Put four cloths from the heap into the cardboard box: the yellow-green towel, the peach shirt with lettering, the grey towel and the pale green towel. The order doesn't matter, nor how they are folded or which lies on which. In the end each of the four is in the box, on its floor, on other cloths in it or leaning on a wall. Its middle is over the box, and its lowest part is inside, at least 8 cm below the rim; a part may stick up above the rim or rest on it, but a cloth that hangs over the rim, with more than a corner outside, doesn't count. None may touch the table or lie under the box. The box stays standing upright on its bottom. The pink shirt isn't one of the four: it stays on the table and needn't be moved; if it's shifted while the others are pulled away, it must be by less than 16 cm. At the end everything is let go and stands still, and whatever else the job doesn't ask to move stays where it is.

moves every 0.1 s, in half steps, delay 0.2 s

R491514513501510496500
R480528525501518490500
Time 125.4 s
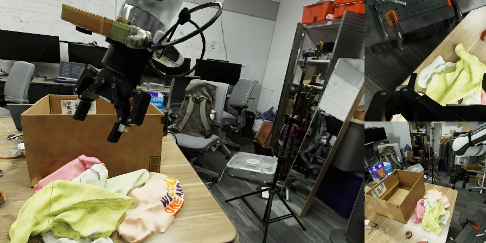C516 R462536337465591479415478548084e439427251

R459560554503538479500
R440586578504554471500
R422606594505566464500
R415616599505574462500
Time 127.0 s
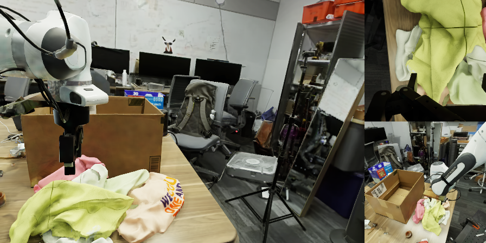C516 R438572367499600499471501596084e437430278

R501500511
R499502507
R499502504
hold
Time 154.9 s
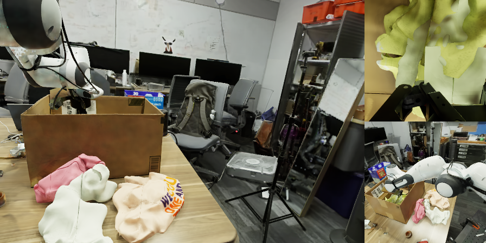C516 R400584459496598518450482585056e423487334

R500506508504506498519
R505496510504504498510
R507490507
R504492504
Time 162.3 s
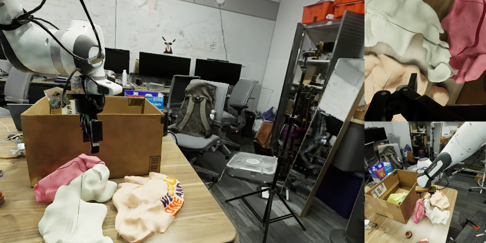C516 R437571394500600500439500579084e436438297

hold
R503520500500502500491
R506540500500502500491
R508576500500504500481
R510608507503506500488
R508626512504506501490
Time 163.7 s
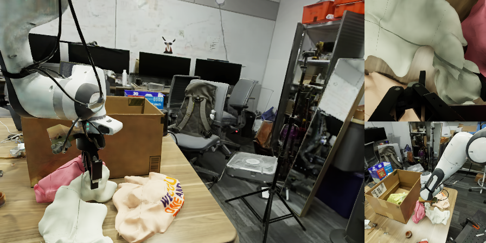C516 R438599390500600497440502580060e436448311

R501512525506502500460
R500512521506502500460
R500510521504502501467
R498512520504502501472
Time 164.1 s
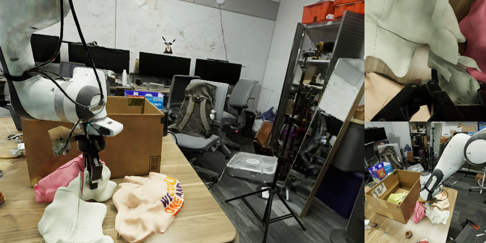C516 R439599391500600498441502581027e436449312

R498512517504502501478
R498514517504502501480
R498514517504502501480
R498512517504502501480
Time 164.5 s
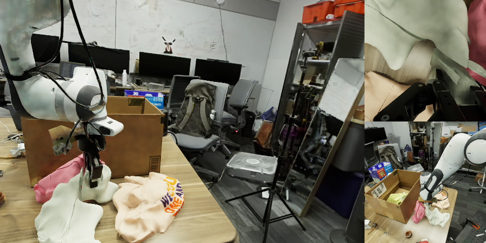C516 R439599391500600498441502581020e436449312

R498512514
R499510510
R499508504
R499506501
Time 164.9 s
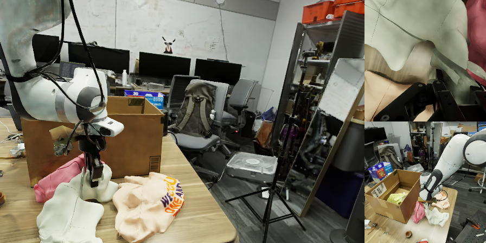C516 R439600393500600500441500581020e436450313

R499506501
R499484501
R499462499
R500432497
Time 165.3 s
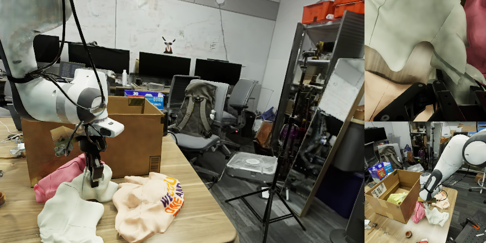C516 R439600393500600500442500581020e436450313

R500404492
R499368483
R502342472
R501322460
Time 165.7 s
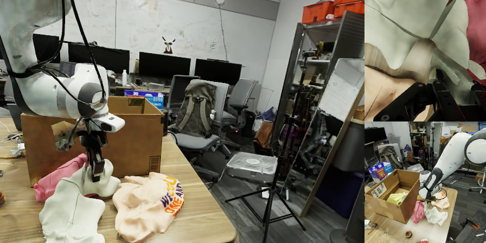C516 R439593396500600502442498581020e436447309

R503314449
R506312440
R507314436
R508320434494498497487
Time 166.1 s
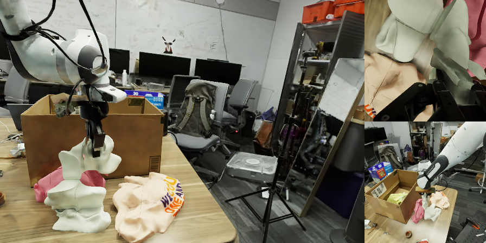C516 R439569396499600502442498581012e436438297

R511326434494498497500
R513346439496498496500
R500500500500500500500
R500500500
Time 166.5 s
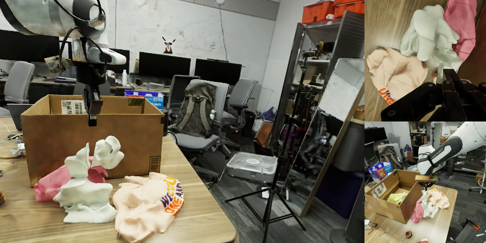C516 R439545392498600502442497581000e437431284

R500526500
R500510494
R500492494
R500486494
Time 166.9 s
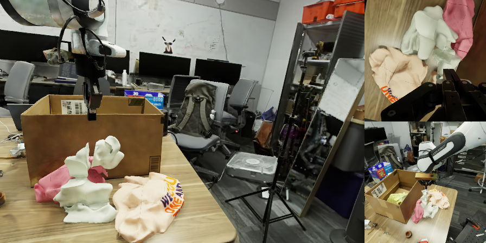C516 R439547393498600502442497581000e437431282

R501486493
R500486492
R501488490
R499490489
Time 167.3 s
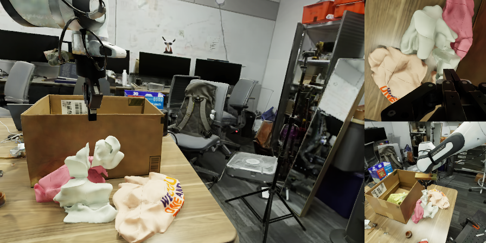C516 R439546393498600502442497581000e437431283

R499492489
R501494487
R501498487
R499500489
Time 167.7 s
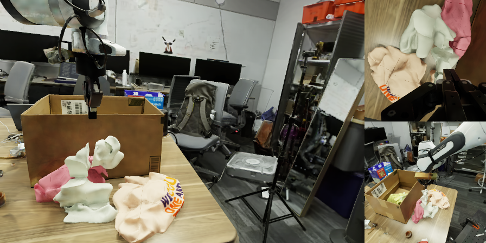C516 R439545393498600503442496581000e436431282

R500502492
R500502494
hold
hold
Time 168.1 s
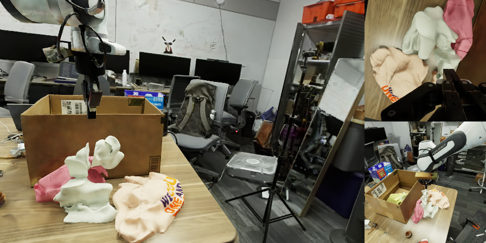C516 R439545392498600502442497581000e436430281

hold
hold
R492514485500500500528
R484528467499500499528
R472544445497500497540
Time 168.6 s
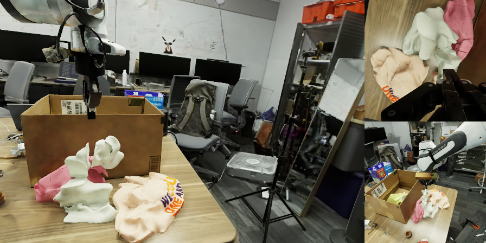C516 R439545392498600502442497581002e436430281

R464554432498500496540
R467548441501500496540
R475540453504500496540
R488522475507500495540
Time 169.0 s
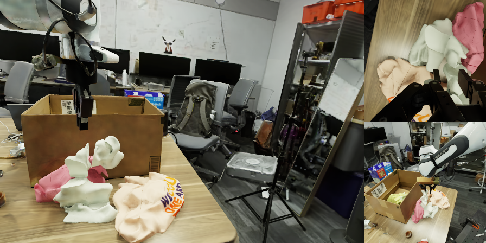C516 R434552382498600497442501581036e436430279

R498510493507500495539
R502502504507500495530
R502498510507500495522
R502500513507500495513
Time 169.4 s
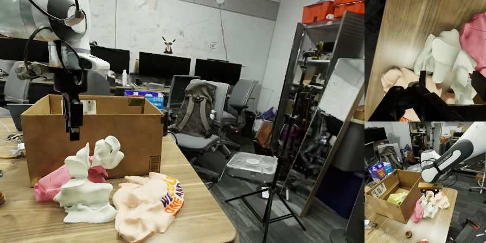C516 R432555377498600497442502581070e436429277

R502500513507500495505
R502502510506500497500
R503502506
R503502503
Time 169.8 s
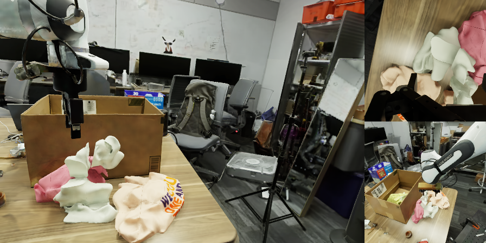C516 R432555379500600499442501581084e435429276

R504500501
hold
hold
hold
